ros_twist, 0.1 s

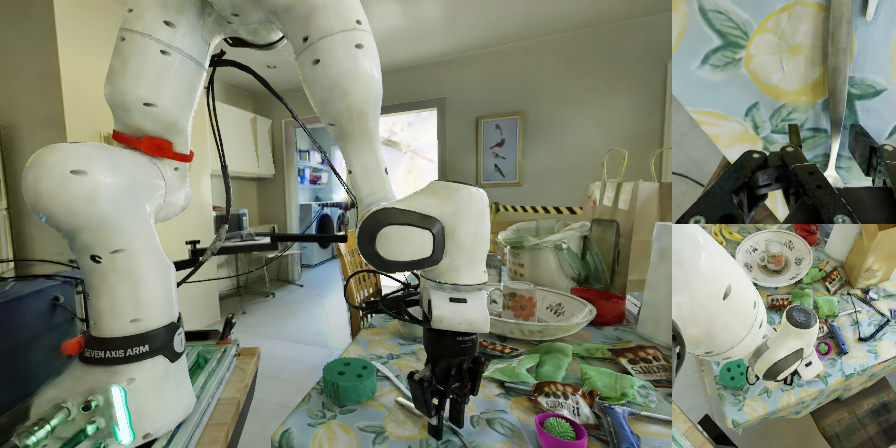R 441 -49 25, -3 -1 -100, 88 47 -3, 38. Camera 264 -482 355, 6 99 -8, 100 -7 -4

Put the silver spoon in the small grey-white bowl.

twist: {linear: {x: 0.004, y: -0.002, z: 0.001}, angular: {x: 0.00, y: 0.00, z: 0.00}}
gripper: {position: 0.038}
